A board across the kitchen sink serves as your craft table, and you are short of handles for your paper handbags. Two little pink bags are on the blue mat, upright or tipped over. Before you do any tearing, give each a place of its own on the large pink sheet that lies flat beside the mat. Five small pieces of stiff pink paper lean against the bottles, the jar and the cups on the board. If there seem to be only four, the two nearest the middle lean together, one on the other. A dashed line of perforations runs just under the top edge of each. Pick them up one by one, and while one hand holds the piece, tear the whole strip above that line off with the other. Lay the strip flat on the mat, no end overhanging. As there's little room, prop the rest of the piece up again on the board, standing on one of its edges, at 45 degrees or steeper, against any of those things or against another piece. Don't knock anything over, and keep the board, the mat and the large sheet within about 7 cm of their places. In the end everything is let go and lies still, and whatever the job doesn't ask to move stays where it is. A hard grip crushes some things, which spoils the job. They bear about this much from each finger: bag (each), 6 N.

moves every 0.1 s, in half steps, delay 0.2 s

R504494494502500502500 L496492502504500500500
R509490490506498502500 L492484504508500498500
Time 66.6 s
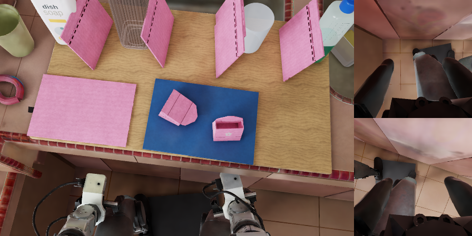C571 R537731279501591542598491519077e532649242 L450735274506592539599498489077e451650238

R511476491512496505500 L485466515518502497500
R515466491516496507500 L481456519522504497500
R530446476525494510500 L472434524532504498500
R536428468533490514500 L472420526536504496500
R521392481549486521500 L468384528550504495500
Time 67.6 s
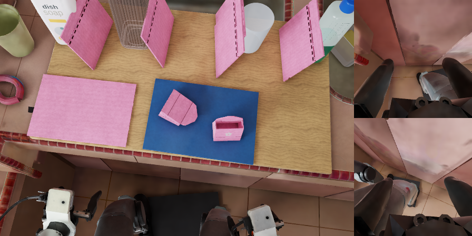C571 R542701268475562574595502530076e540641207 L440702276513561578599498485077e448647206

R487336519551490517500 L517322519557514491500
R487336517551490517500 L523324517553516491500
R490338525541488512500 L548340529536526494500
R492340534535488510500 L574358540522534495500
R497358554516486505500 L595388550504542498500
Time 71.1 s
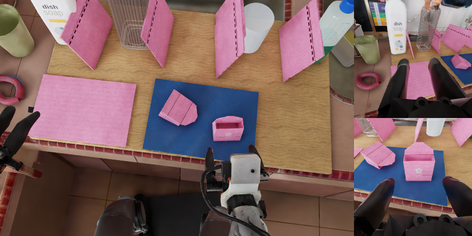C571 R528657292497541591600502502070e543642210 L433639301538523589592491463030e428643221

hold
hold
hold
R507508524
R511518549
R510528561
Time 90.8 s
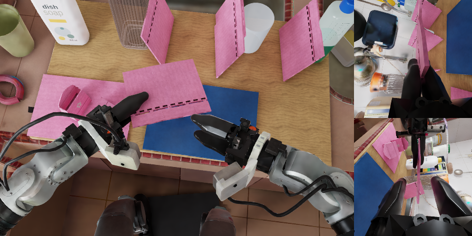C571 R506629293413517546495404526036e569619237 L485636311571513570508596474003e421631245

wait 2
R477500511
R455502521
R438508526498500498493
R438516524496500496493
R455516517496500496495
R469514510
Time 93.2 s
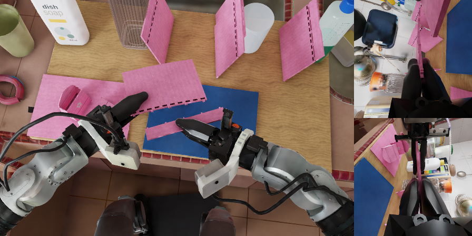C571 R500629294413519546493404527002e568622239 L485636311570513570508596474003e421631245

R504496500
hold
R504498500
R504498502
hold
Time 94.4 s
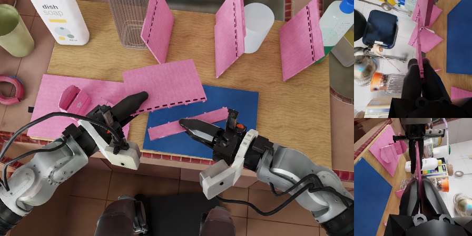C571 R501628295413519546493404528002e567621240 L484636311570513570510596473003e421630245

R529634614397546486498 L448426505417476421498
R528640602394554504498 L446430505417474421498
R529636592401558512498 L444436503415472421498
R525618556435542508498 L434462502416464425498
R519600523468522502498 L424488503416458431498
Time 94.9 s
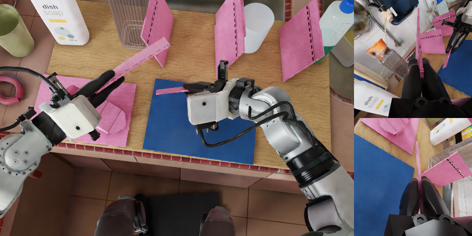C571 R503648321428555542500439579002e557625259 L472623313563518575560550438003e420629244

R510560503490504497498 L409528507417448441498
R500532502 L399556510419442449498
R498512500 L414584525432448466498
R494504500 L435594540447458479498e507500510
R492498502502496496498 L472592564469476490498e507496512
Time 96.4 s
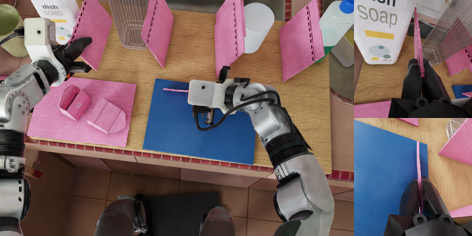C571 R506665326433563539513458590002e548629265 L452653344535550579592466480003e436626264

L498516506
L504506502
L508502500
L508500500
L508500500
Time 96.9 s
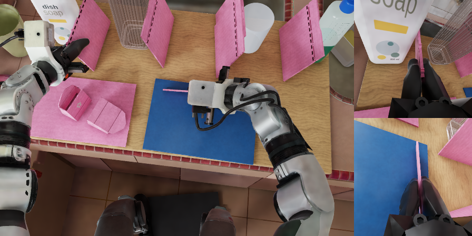C571 R506665326433563539513458590002e548629265 L449658346534550579592467481003e438623267

L508500500
L510500501
L508500500
L506500498
L504502498
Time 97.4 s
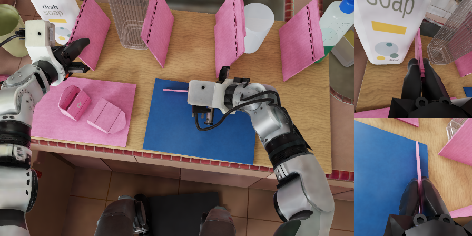C571 R506665326433563539513458590002e548629265 L449658347534550579593468480003e439623267

hold
hold
hold
R500494498500500500519 L500502500500500498514
R500488494500500500519 L500502500500500498512
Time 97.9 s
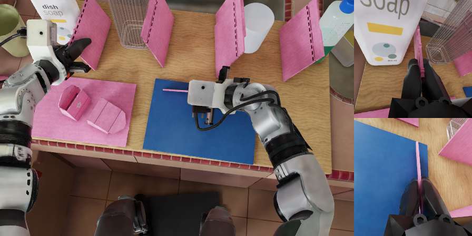C571 R506665326433563539513458590002e548629265 L450658347535550579593468479003e439623267

R500486492500500502522 L496496494500498500514
R503488490500502502511 L494488492502498500507
R503488490500502502509 L491476477
R503486490500502502505 L486464469
R505468486 L483454453
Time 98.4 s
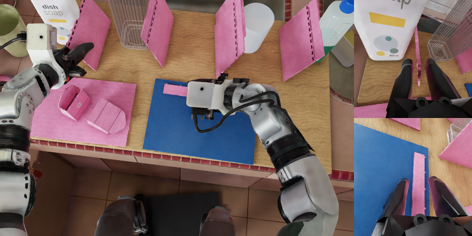C571 R505663324433564538511457590031e551628263 L449659344534552578593469481020e436626264

R507450480 L485446447504502496500
R510422463524482497500 L529454446504502494500
R511406447549462491500 L573464452504500492500
R512390429577446493500 L618474477508496492500
R509378422592438500500 L634480502512492495500
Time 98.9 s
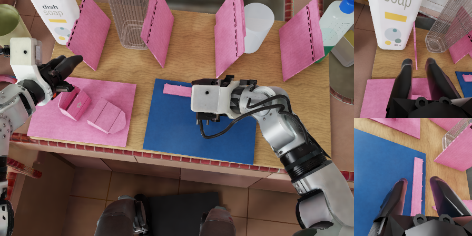C571 R508652317432562540502448585033e558625257 L451654332534553578593468481020e432632256

R509374418593444516500 L635490520514488499500
R509372420586452529500 L625496527516486503500
R510398438564466530500 L589496525514488505505
R509422456544478527500 L557500519510490505505
R509458483523492515500 L521500511506492504500
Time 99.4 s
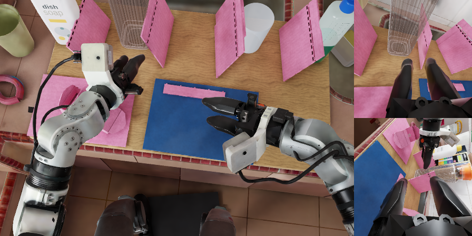C571 R512631301414531541486410541033e568619244 L480652334532545583592466482021e446639257

R508482492510498507500 L508498506
R508494500 L502496502
R508498502 L500496502
R510500503 L500496502
R510500503 L500496502
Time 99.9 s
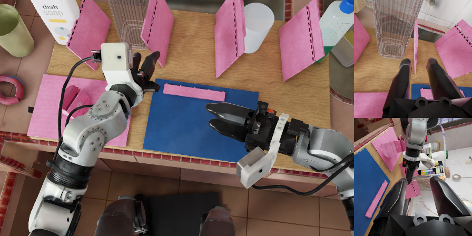C571 R512624296409518537492404525033e568619241 L485652335528544585594469485024e451639259

R506500502
R504498502
hold
hold
hold
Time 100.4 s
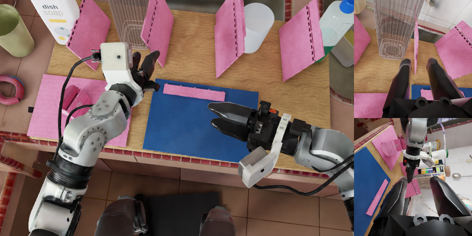C571 R513624296409518538492404526033e568619240 L484652336528543586594469485024e451639259

hold
hold
hold
L505504512
L511510525
L510520535
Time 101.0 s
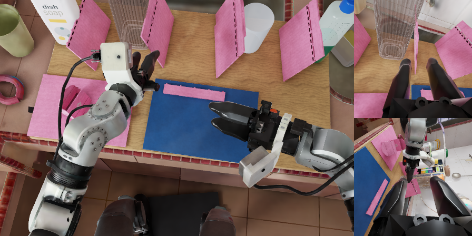C571 R513624296409518539492404526033e569619240 L484652336528543586594469485024e451639259

L512526537
L510526539
L508526537
L504526530
L503524524
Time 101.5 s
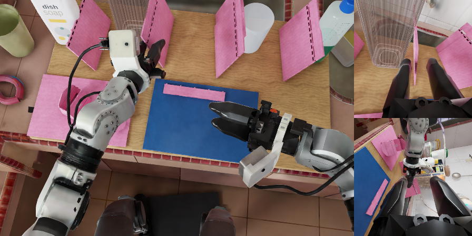C571 R513624296409518539492404526033e569619240 L487654344528542586594469485024e455634264

L499516518
L497512512
L500508504498498500475
L498504502498498500475
L498500502500500500489
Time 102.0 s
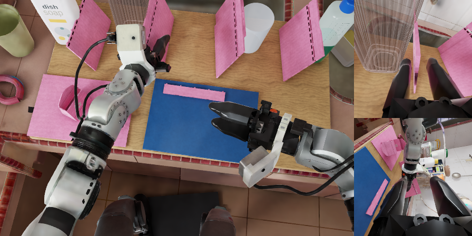C571 R513624296409518539492404526033e569619240 L489658348528543586594469485018e460629267

hold
hold
hold
hold
hold
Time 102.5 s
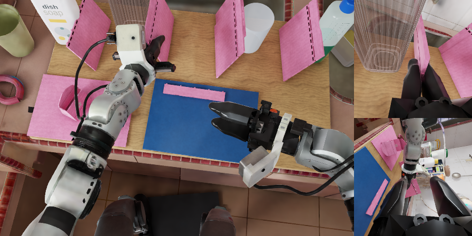C571 R513624296409518539492404526033e569619240 L489658348528543586594469486003e460629268

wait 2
L510478495
L519458489
L524420471
L519398457
L511400445511520517498
L504420440524540537498
L497466444537554558498
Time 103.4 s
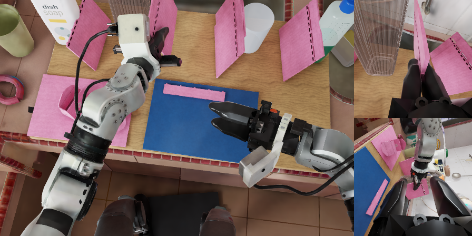C571 R513624296409518539492404526033e569619240 L492643344527542587595472484003e457630267

L505498444542564565498
L501522446548564569498
L499524444552564567498
L500524434558562566498
L498522430560562562498
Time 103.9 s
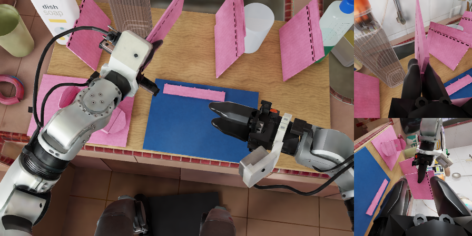C571 R513624296409518539492404526033e568619241 L488637334546533583581524446003e439629264

R481518517478500493500 L499520420563560558498
R464536534457500485500 L495518416565556554498
R464540532453502485500 L498512432552544539498
R479542519461502490500 L501504452536532526498
R492530506476502495500 L499498478519514511498
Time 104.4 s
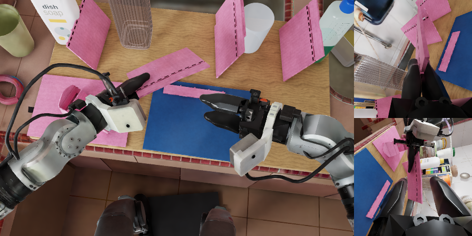C571 R508625302411529534486409540033e568618246 L485643318569524569525581447003e424626254

R496514502490500497500 L492498494510502503498
R498506500 L494496504
L492496508
L490496507
L490496507
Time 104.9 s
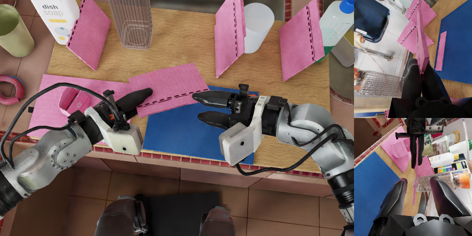C571 R507629302412534532484414549033e566618249 L486643315573522565517586452003e422625252

L492494508
L494494506
L496498504
L496500502
hold
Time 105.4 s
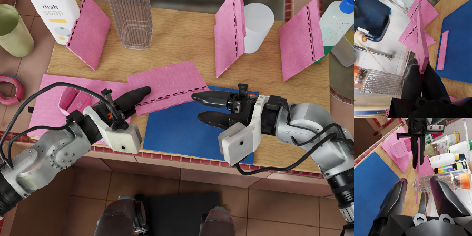C571 R507629302412534532484414549033e566618250 L485642315572521566518586453003e421625252

hold
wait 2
R477506509
R457512517
R447520521500500498495
R449524519500502496495
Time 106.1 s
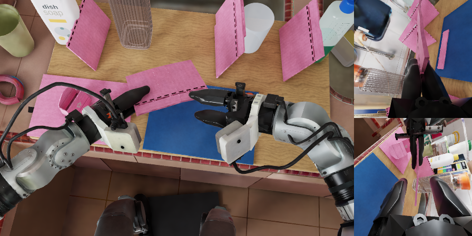C571 R505629304411533531485414549033e565619251 L485642316572521566518586453003e421625252

R461520516
R473514510
R488508505500500496471
R496504502500500498471
R498502502502500498486
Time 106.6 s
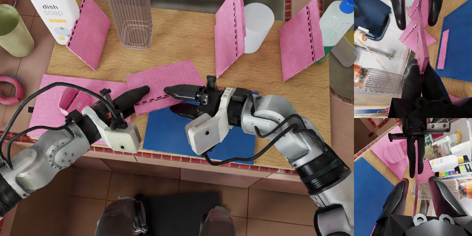C571 R495632307411534532485414549022e560623256 L485642316572521566518586453003e421625252

hold
hold
hold
R502496496
R505492490
R513488487
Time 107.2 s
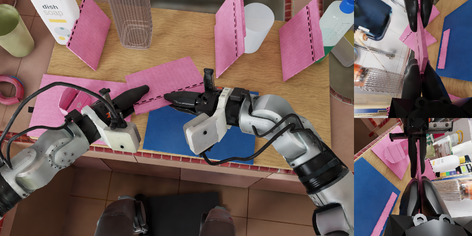C571 R495633307412535531484415549002e561623256 L485642316571521567519586453003e421625252

R521484485
R531480482 L496502504
R541478484 L494504506
R535480488 L494502504
R521482487 L504496496
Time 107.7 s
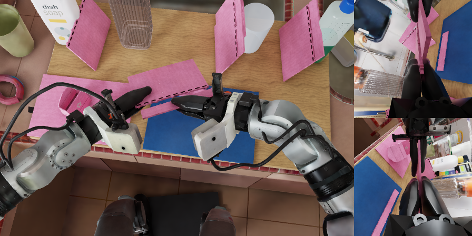C571 R499631305412536533483414549002e563621254 L485642315572521566518586453003e421625252

R510488493 L504496496
R506494496 L506498496
R504496498 L504498498
R504498498
R504498498
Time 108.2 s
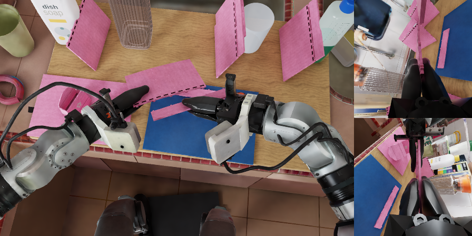C571 R503629303412535532484414548002e565619251 L485642316571521567518586453003e421625252

R504498498
hold
hold
hold
hold
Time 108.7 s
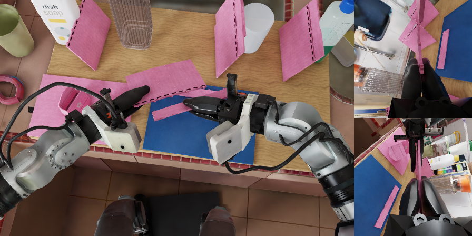C571 R503629303412534532484414549002e565619250 L485642316572521567519586453003e422625252

R506518506467530512499 L505492524471488474498
R513534511434562524499 L509486549443474448498
R515542515416584531498 L508478567422462429498
R517544517412588531498 L502480572418460427498
R531550514414590537498 L502480570418456427498
R544558509415592541498 L500480568420452427498
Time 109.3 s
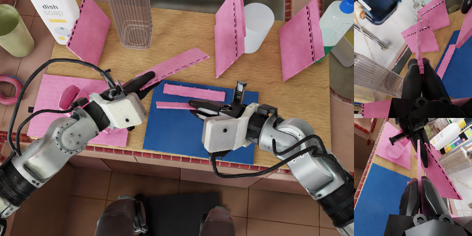C571 R506635307424539552525444579002e566621246 L489640324568523570553550432003e429628257

R558558507423594547498 L502476562426440431498
R564554506429594548498 L505474558430430438498
R580552505439598552498 L503490552439424452498
R590552505445600555498 L499510550446420465498
R594562506451600553498 L491554548467446482498
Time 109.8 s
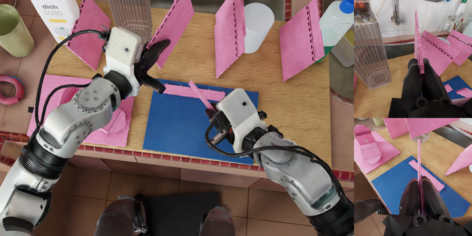C571 R520648309453552571586510550002e562630241 L493635337545533583589479459003e444630264

R590568505455596551498 L487586545484474495498
R558572501470562532498 L477592543498490504498
R528572500487530515498 L486588535
R508552498496508500498 L493560524
R500534498 L489540517506502504498
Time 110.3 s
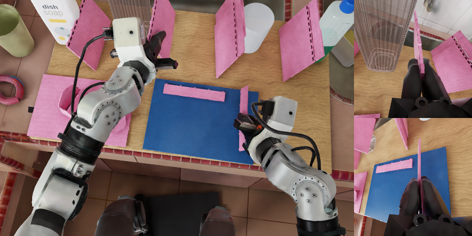C571 R536663309478562575588546487002e554640235 L490652345527545585593466488003e455630267

R494516498 L495518510506504504498
R492510498 L496508508506502504498
R490508497 L506498504504504504498
R490508495 L508496500504504504498
R490506495 L508496498502504504498
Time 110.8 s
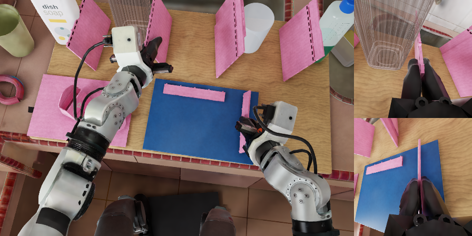C571 R537666309480563575588545485002e553641234 L488658348527544586593466488003e458630267

R492506496 L508496498502504504498
R492504498 L508496498502504504498
R494500500 L508496498502504504498
R498500500 L508496498
L504496500
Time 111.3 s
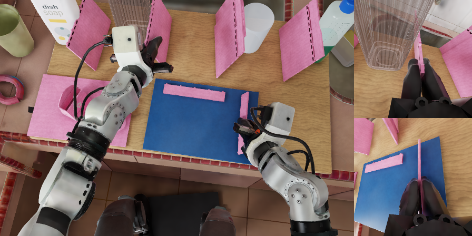C571 R536667309480564574588545486002e553642234 L488658348527544586593466487003e458629267

hold
hold
hold
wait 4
R502492500500500500521 L500500500500500500514
R506486498500500500521 L500500500500500500512
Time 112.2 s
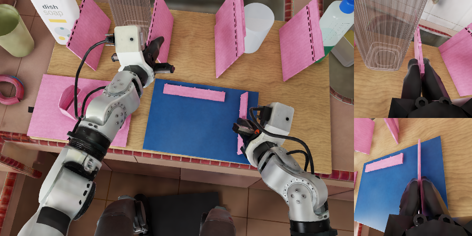C571 R536667309480564574588545486002e553642234 L489658348528544586594468486003e458629267

R510484499500500500522 L498498494500500500514
R512482499500500502510 L495494486500500500507
R512484499500500502509 L492488469
R512484499500500502505 L493484457
R526460500506500500500 L495474446
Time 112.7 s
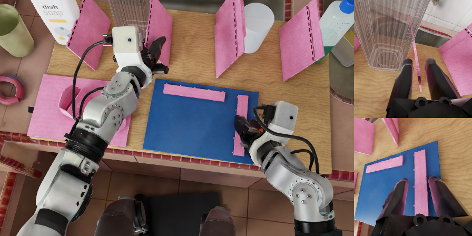C571 R538665309480564574589544486032e555640234 L487657346526543586594469487020e454632265

R540434500510502501500 L494468440
R574436534528504494500 L476464424513520515500
R600452566545508489500 L461462412526538534500
R629472588555514481493 L452464399543562559500
R633474590557516479493 L458464391552578573500
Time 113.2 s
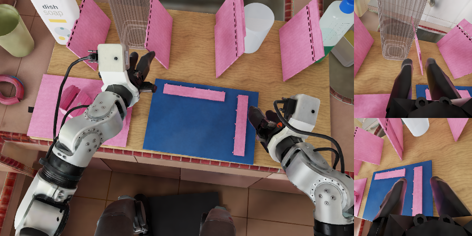C571 R548655314481552583590544493034e558637235 L478651332529540587595481477020e441636256

R602484568543512481493 L471472412550568565500
R574494542529508484500 L494474434543554549500
R539500518515504491500 L504484466525530524500
R520500507506502496500 L497492488512510509500
R506498502 L496498500
